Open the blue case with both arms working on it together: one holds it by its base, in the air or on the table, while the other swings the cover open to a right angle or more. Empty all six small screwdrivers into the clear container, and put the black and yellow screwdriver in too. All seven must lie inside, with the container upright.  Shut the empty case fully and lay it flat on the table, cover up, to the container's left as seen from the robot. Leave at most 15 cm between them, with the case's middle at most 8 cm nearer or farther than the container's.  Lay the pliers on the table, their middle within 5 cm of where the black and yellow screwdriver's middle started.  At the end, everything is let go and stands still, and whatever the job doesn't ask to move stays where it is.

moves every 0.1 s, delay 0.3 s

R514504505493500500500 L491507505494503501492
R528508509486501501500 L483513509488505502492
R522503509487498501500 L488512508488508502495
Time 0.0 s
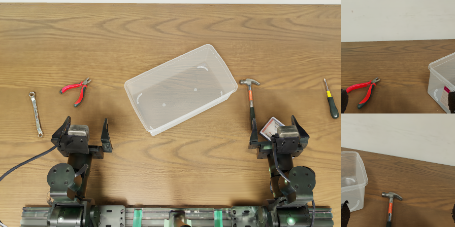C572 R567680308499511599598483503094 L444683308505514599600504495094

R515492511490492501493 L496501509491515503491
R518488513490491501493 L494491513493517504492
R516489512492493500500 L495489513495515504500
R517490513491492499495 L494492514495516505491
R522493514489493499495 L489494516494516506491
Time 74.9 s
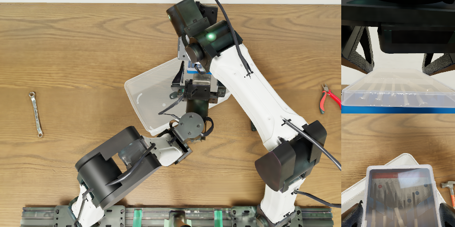C572 R521668355513583554599492488069 L519669343510485598599490488090

L500500500499499500470
L500499499500499500485
L499498499500499500491
L499499499500499500491
L498499500500499499491
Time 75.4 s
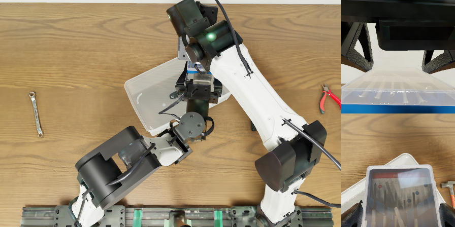C572 R521668355513583554599492488069 L519670343510486598599491488070

R500499500500501502490
R500498501501501505490
R501497501501503510490
R501495501502504514490
R503493500502505517490 L499497500
R504493500502506519490 L499497500
R503494499501504514490 L499497500
R503497499500503508490 L500498499
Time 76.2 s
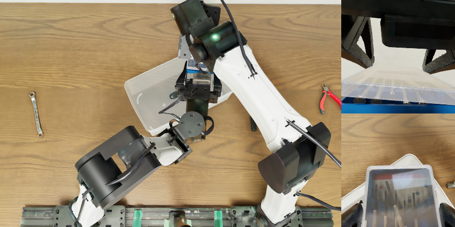C572 R521668356507583555599501486069 L519670343510486599599491489070

R502499499500501504490 L499498499
R502499498
R502500498
R502500498
R502500498
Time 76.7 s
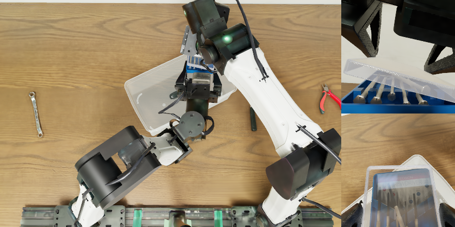C572 R521666356499582557597514482069 L519670343509486599599490489070

R502500498
R502500498
R502501498
R501501499
hold
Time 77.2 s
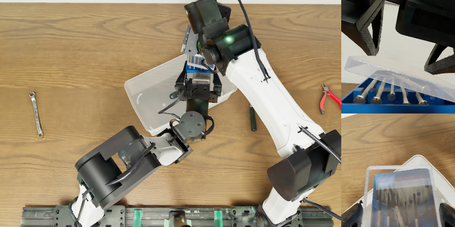C572 R521666356497582557597516482069 L519670343509486599599490489070

hold
R502498500500502507490
R503496500501504515490
R504494500502506522490
R504494500502507525490
R504494500502507525490
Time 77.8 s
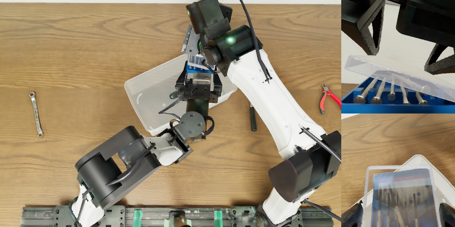C572 R522666356495582558596520481069 L519670343510486598599491489070

R504495500502506525490
R504496500502506525490
R504496500502506525490
R505497500502506525490
R505498500502506525490
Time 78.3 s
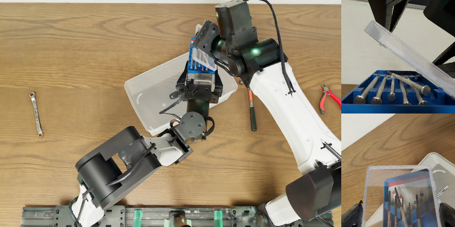C572 R524663356477574563584548474069 L519669343511486598599491488070

R505498500501506525490
R505499500501506525490
R506499500501506525490
R506500500501506525490
R506501500501506525490
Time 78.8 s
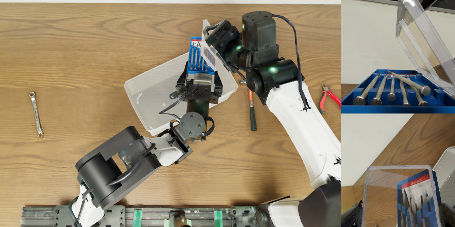C572 R527661356458557571556577470069 L519670343511486598599491488070

R507501499501506525490
R507502499501506525490
R508503500500506525490
R508505500500506525490
R508506500499506525490
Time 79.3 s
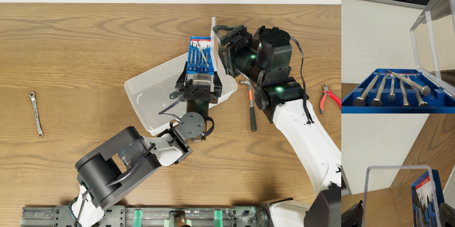C572 R529660356449538577527592472069 L519670343510486598599490489070

R506506500498505517490
R503507501496503509490
R502507502496502504526 L501501500
R501506502497501503526 L501502501
R500505502498500502515 L502502500
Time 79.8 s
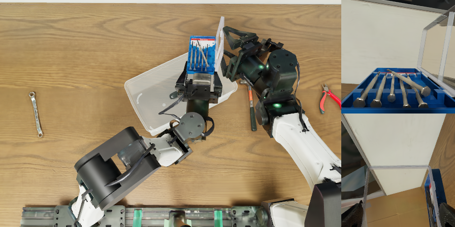C572 R532660355446517583494597476069 L519669343510486598599490489070

R496503501 L504501500
R496503501 L504501500
R496503501 L503502500
R496503501 L503501501
R497503501 L503502500
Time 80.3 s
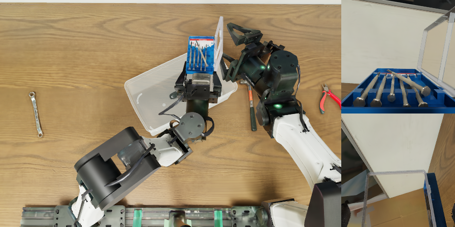C572 R534661355448517583490596474093 L518669343508486599599489490070

R497503501 L503502500
R498502501 L503501501
L502502501
L502501500
R499498500 L502501500
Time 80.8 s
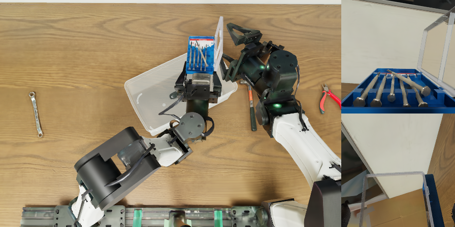C572 R534661356448518583490596473093 L518669343508486599599489490070

R499498500 L502501500
R500498500 L501501501
R500498500
R499498500
R499498500
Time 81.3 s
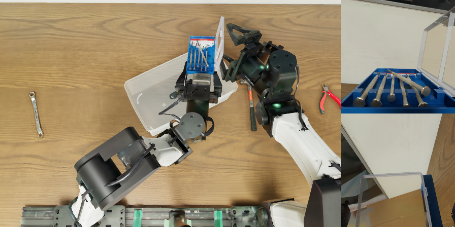C572 R534662356448518583490596473093 L519669343509485598599490489070

hold
R500494501
R501490502
R503489498
R505487494
R511485484
R517482475503501500500
R522484465
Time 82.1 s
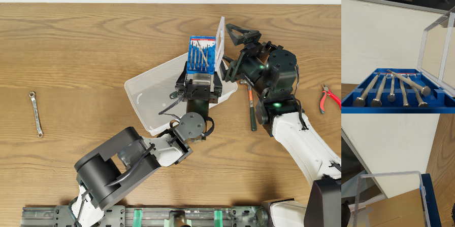C572 R533662356447519583490595471093 L519669343510485598599490489070

R523490461
R517496471
R507498483 L496506493500508502490
R501503492 L492511486499516503490
R501507494 L487515482498523503490
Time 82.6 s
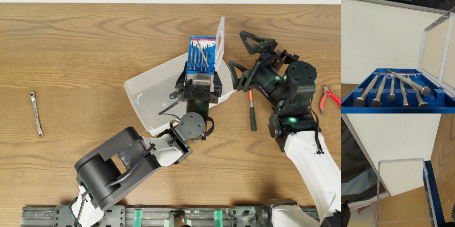C572 R541656346448517584488596473093 L519669343510485598599490489070

R502506494 L488505480499526499490
R502506495 L492497481499529496490
R502503496 L496500480498531496490
R502499498 L499503482495529493490
R501499498 L501504482491527490490
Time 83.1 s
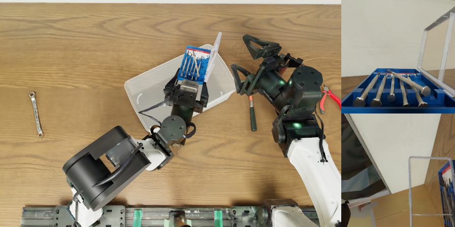C572 R541656344447517583489596473093 L513677340529492595595496471070

L503501484487523486490
L501500485483519483490
L500499487481514482490
L499499488479511482490
L498498490478508482490
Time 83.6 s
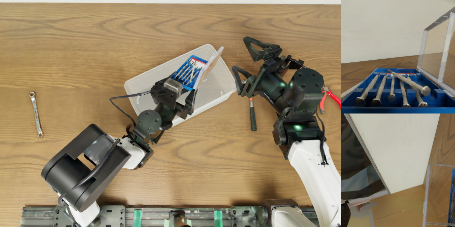C572 R542656343448517583490596474093 L511682337555500584582484446070

L497496492478507482490
L497494494478505483490
L498492495478503483490
L500487497480502483490
L501483500481501483490
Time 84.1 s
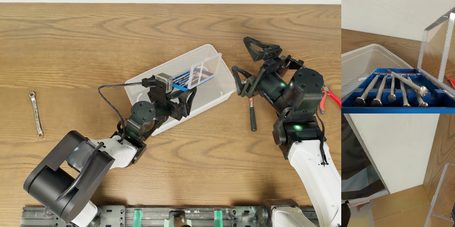C572 R542656343448517583490596474093 L510688335564516575572454448070

L501483502480500484490
L501485502480499485490
L501485502480498485490
L501485503481497486490
L500485504480496486490
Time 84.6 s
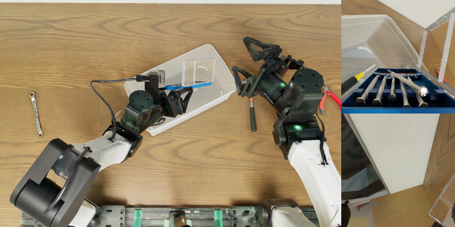C572 R542656343448517583490596474093 L508693334567533566565430469070

L500484505480496487490
L501482506481495488490
L502481506481495488490
L502481506481494489490
L501482506480493490490
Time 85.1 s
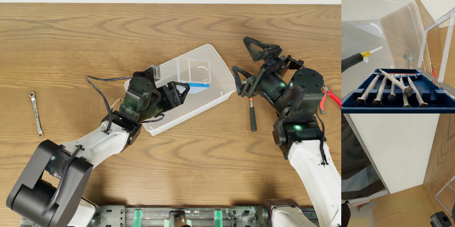C572 R542656343448517583490596474093 L507696335568547557559419496070

L501483506481491491490
L502484506481489492490
L502486504481487493490
L501488504480485493490
L501489504481483494490
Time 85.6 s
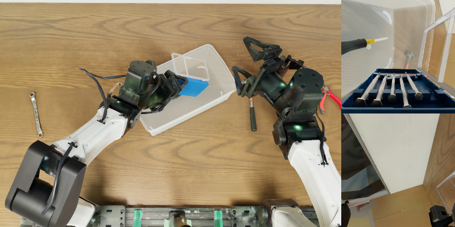C572 R542656343448517583490596474093 L506694336567559546551419530070

L501489504481482494490
L500489504481481495490
L499490505481480496490
L500490504482479496490
L501490503482479496490
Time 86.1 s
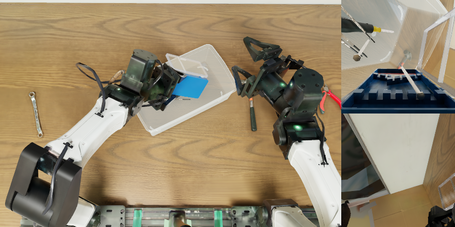C572 R542656343448517583490596474093 L506690336563567539538429559070

L502490501483478496490
L503490500484478496490
L504493500489483497490
L503496502494489498490
L502499501498494500490
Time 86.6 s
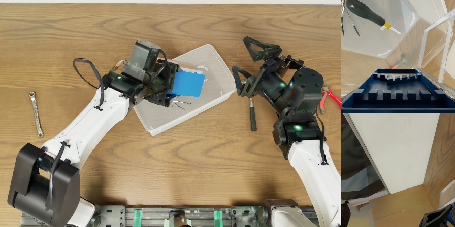C572 R542656343448517583490596474093 L505687336557574535518447583070

L502501500499496501490
L502501500
L503501500
L502500500
hold
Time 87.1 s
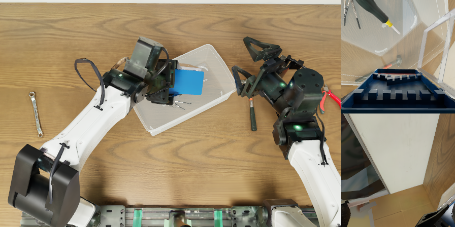C572 R542656343448517583490596474093 L505685336555575536508453588070

hold
hold
hold
hold
L501503501505507501490
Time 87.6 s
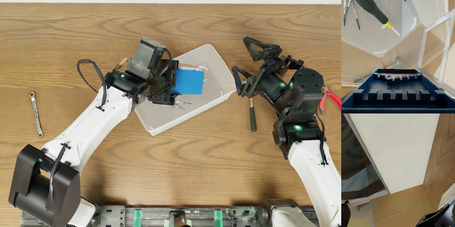C572 R542656343448517583490596474093 L505685336554576537507453588070

L501506502511513503490
L500509502516518504490
L497516498516520506490
L495521493516520507490
L496518493517521506490
L496516493518520505490
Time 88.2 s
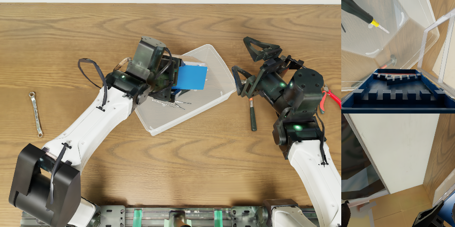C572 R542656343448517583490596474093 L507684339556572541513443581070

L495513493520520505490
L494512493520519505490
L493510492521518505490
L494506491522517505490
L494505490522516505490
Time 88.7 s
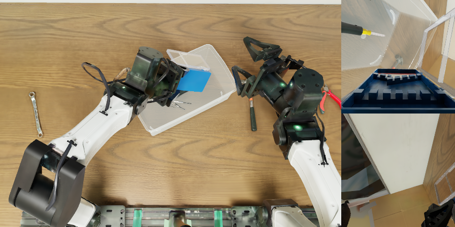C572 R542656343448517583490596474093 L508689339562565545534427560070

L494501489524514505490
L495498489525512505490
L495495488525510506490
L495494489526508507490
L496493490527506508490
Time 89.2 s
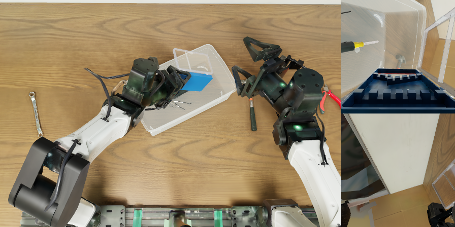C572 R542656343448517583490596474093 L508692339568553551546415526070

L497494489527505509490
L497494489526504510490
L496493490526503511490
L496491491526502511490
L496491492527501511490
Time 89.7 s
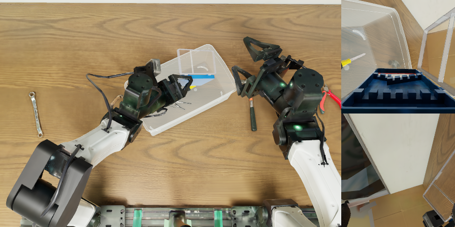C572 R542656343448517583490596474093 L509689338571539559551414496070

L495493493527500512490
L495497493526499513490
L494503494524498514490
L494508494523497516490
L495509494522495517490
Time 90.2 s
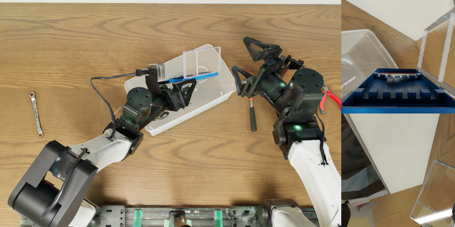C572 R542656343448517583490596474093 L511682336570519569557427462070

L495507494522495517490
L495506495522493517490
L494506497522492518490
L495506497521490519490
L495505497520488519490
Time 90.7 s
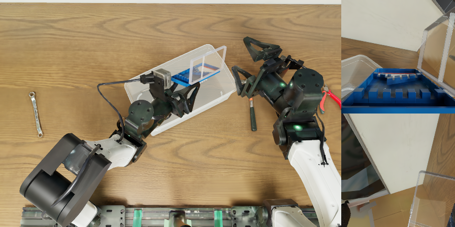C572 R542656343448517583490596474093 L512679335567503575566451443070

L496502499518485518490
L496500501516481518490
L497494506512476513490
L498486511509473507490
L498481516507470503490
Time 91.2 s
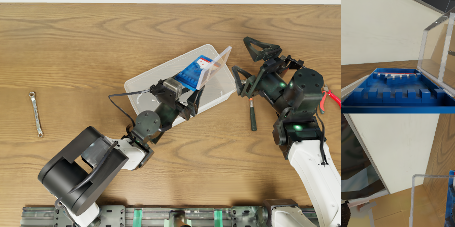C572 R542656343448517583490596474093 L514677335559493581578479442070

L496484518505468501490
R491502511 L495489519503469501490
R484503519 L493493518501472502490
R481504526 L492495516500476502490
R488498522 L491497510500483502490
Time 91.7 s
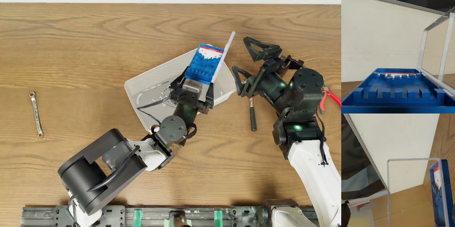C572 R542656343447517583490596474093 L520671339533486593593489465070

R492491522503502501500 L491501504499489502490
R493489521504502501500 L492504501499494503490
R491492522503502501500 L495503500499497503490
R492493519 L497502500500498503490
R495492515 L498502500
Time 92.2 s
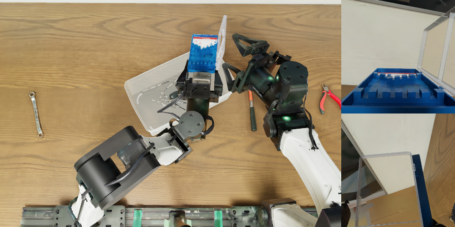C572 R536660348446519582490595471093 L519668343511485598598488487070

R496490515503501500500
R495490515503501500500
R493491516503501500500
R494492513503501500500
R495492513503501500500
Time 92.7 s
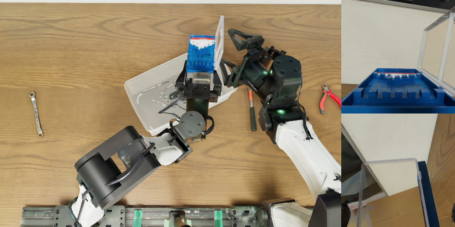C572 R534661352447519582489595471093 L519669343509486599599490489070

R496491514503501500500
R496491513503501500500
R497491511
R497491509
R497490509503501500500
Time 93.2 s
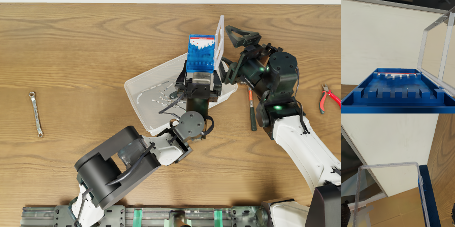C572 R533662354447519582490595471093 L518669343509485598599491489070

R497490509
R497490509503501500500
R499493507
R499497504
R500500502
hold
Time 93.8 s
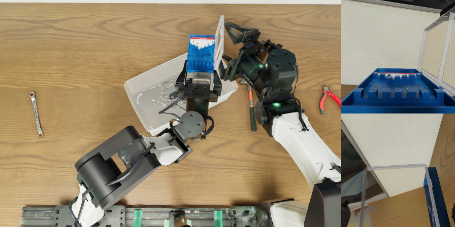C572 R532660355447518583490596473093 L518669343509485598599491489070

hold
hold
R500499500500500500467
R500499500500500500467
R500500500500500500485
